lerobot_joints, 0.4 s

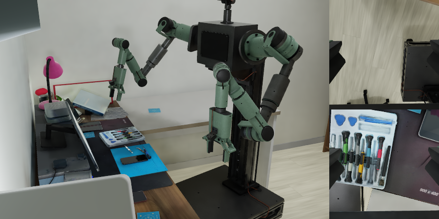R joints 117 -72 -65 -118 27 135 5, 496 -448 225, 26 2 -97, 3 -100 -1, 75. L joints 50 81 -88 -109 -32 142 -37, 497 448 229, 0 -1 -100, 0 -100 1, 75. Torso joints 688. Base. Camera 1329 1287 852, -53 -77 -34, -82 57 0
{"right_j1.pos": 116.7, "right_j2.pos": -72.1, "right_j3.pos": -64.9, "right_j4.pos": -118.3, "right_j5.pos": 26.5, "right_j6.pos": 135.1, "right_j7.pos": 5.4, "right_grip.pos": 100, "left_j1.pos": 50.4, "left_j2.pos": 81.3, "left_j3.pos": -88.1, "left_j4.pos": -108.8, "left_j5.pos": -32.3, "left_j6.pos": 142.1, "left_j7.pos": -36.9, "left_grip.pos": 100, "t1.pos": 688.0, "forward.pos": 0.0, "left.pos": 0.0, "turn_left.pos": 0.0}

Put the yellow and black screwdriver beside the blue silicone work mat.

{"right_j1.pos": 116.7, "right_j2.pos": -72.1, "right_j3.pos": -64.9, "right_j4.pos": -118.3, "right_j5.pos": 26.5, "right_j6.pos": 135.1, "right_j7.pos": 5.4, "right_grip.pos": 100, "left_j1.pos": 50.4, "left_j2.pos": 81.3, "left_j3.pos": -88.1, "left_j4.pos": -108.8, "left_j5.pos": -32.3, "left_j6.pos": 142.1, "left_j7.pos": -36.9, "left_grip.pos": 100, "t1.pos": 688.0, "forward.pos": 13.9, "left.pos": 14.5, "turn_left.pos": 1.8}
